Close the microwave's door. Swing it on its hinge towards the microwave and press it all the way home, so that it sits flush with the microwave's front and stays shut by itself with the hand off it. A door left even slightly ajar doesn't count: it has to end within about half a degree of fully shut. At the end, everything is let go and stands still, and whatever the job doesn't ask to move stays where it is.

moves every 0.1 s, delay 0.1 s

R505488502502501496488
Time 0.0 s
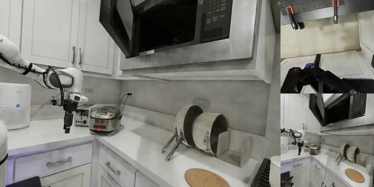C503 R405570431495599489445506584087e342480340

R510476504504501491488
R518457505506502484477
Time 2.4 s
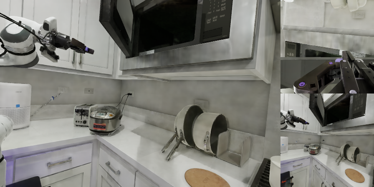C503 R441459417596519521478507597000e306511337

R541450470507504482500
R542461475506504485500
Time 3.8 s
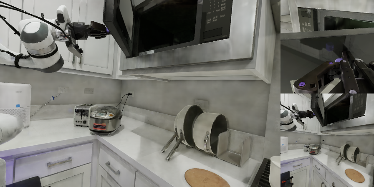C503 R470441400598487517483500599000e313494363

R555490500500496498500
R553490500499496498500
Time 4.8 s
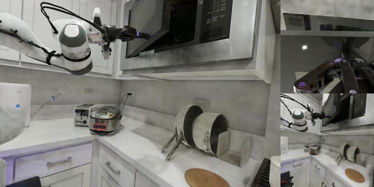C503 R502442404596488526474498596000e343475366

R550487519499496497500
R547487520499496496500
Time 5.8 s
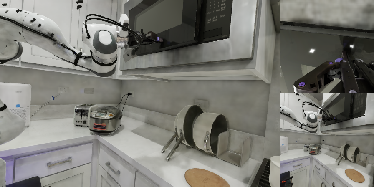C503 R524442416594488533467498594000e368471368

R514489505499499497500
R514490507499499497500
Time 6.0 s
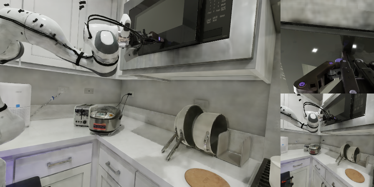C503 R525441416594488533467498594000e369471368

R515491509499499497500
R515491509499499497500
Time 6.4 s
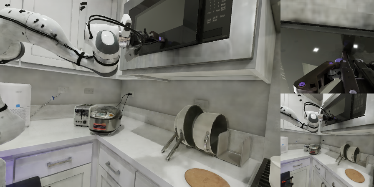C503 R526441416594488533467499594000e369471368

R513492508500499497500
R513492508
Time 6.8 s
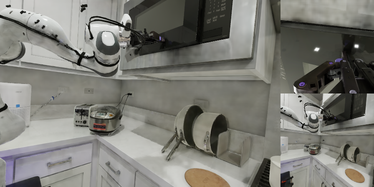C503 R526441416594488532467499594000e370471369

R512493508499498498500
R512493508499498498500
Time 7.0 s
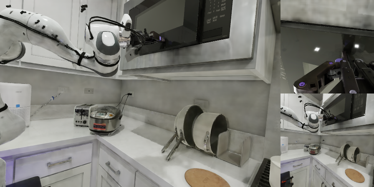C503 R526441416594488532467499594000e370471369

R512493509
R511494509
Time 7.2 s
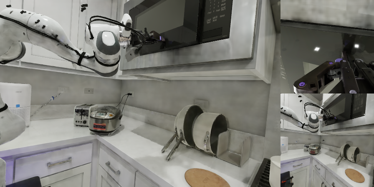C503 R526440416594487532467499594000e370471369

R512494510
R512494511
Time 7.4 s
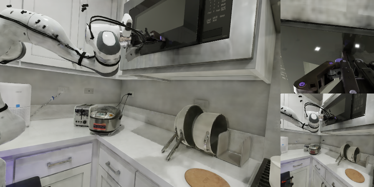C503 R527440416594487532467499594000e370471368

R513495512
R514495512
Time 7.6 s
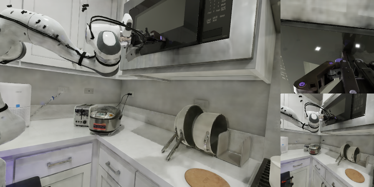C503 R527440416594487532467499594000e371471368

R514495513
R515495514
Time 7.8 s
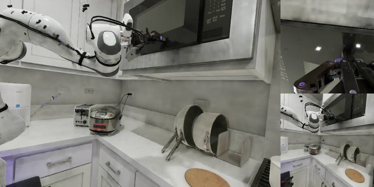C503 R527440416594487533467499594000e371471368

R515495514
R515495514
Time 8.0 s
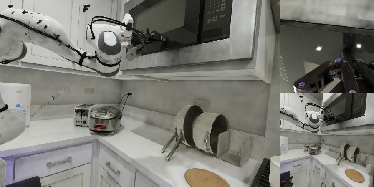C503 R528440416594487533467499594000e371471369

R515495515
R515495515
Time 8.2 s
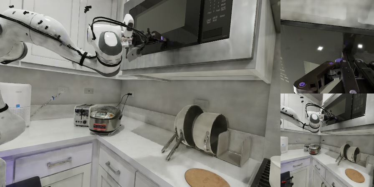C503 R528440417594487533467499594000e372471369

R515495514
R515495514
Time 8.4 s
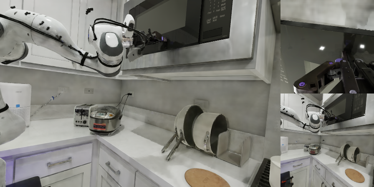C503 R529440418593487533467499594000e373471369

R514495513
R512495512
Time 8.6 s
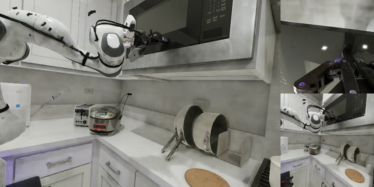C503 R530440418593487533466499594000e374471369

R512496513
R513496514
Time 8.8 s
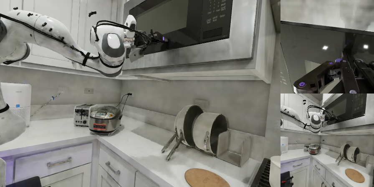C503 R530440418593486533467499594000e374471369

R514496515
R514497516
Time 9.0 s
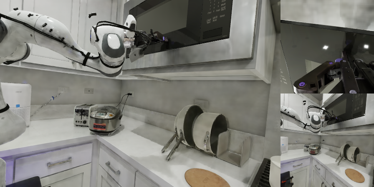C503 R530440418593486533467500594000e374471369

R500500500500500500500
hold
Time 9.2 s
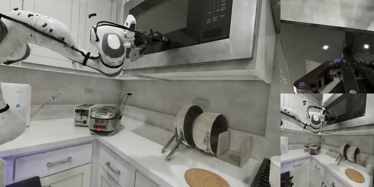C503 R530440418594486533467500594000e374471369

R499500500
R498500499
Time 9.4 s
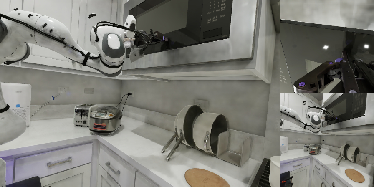C503 R530439418594486533467499594000e374471370

R497500499
R497500499
R486502495500500500514
R474504491500500500509
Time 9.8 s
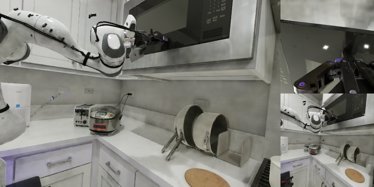C503 R530439418594486532467499594001e374471369

R460506488500500500540
R450508488500499500540
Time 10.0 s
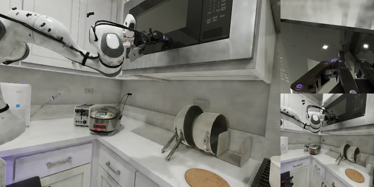C503 R529440417594486532467500595012e373471369

R450507485500500501540
R453507483501500501540
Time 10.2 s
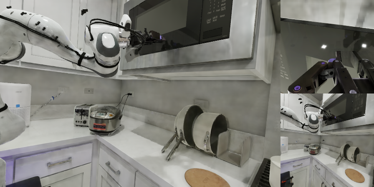C503 R524440416593486533466500594026e368471368

R457507483501501501540
R463508485501501501540
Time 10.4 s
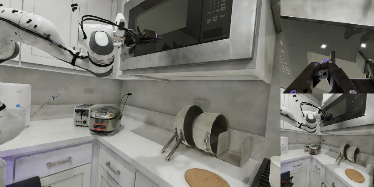C503 R519440415593486533466500594045e363471367

R468508487501500501538
R472507488501500501528
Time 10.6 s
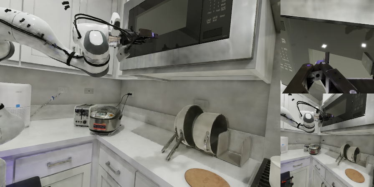C503 R515441413593486533467500594064e359472367

R476506489501500501518
R478505490501500500509
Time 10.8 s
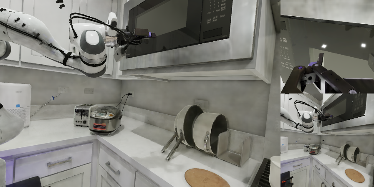C503 R512442412593486533467500594083e356472366

R480504491
R480504491
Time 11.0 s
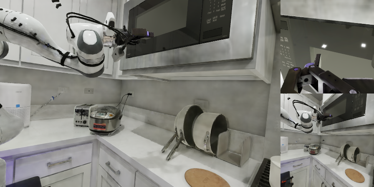C503 R510442412593486533467500594087e354472365

R480504492
R483503492
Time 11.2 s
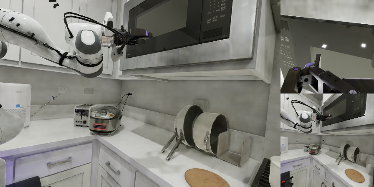C503 R509442411593486533467500594087e353473365

R485502494
R488502494
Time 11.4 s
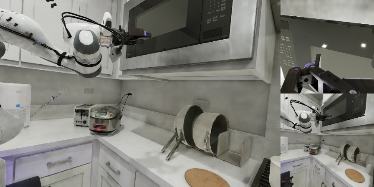C503 R508443411593486533467500594087e352473365

R490502495
R490502495
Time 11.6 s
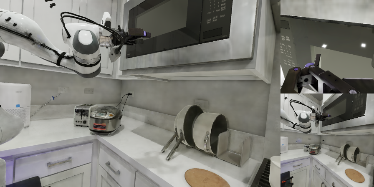C503 R508443411593486533467500594087e351473365

R491501495
R491501495
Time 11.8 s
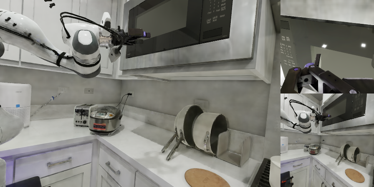C503 R507443410593486533467500594087e351473365

R493500497
R496500499
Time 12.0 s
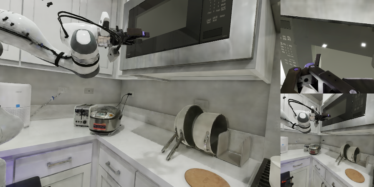C503 R506443410593486533467500594087e350473364

hold
hold
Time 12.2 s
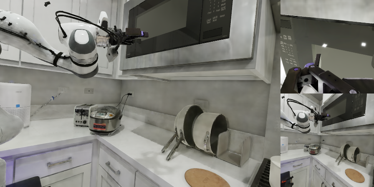C503 R505443409593486533467499594087e349474364

R502500500
R502500500
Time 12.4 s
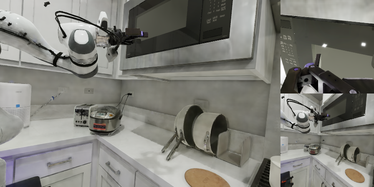C503 R505443409593486533467499594087e349474364

R502500500
R502500501
R502500501
R502500501
R502500501
R502500501
R502500501
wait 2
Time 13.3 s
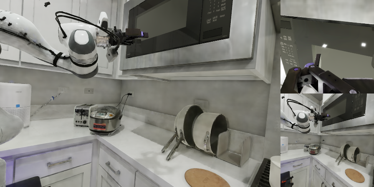C503 R505444409593486533467499594087e349474364

R501498500
R501498500
R500498500
R501498500
R501498500
R501498500
R501498500
hold
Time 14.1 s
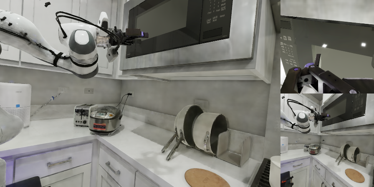C503 R505443409593486533467499594087e349474364

hold
hold
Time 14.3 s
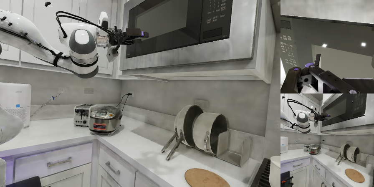C503 R505443409593486533467499594087e349473364

hold
hold
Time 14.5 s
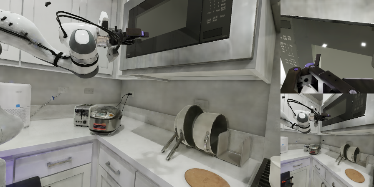C503 R505443409593486533467499594087e349473364

hold
hold
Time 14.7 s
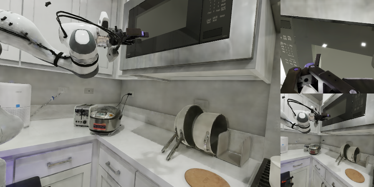C503 R505443409593486533467499594087e349473364

done
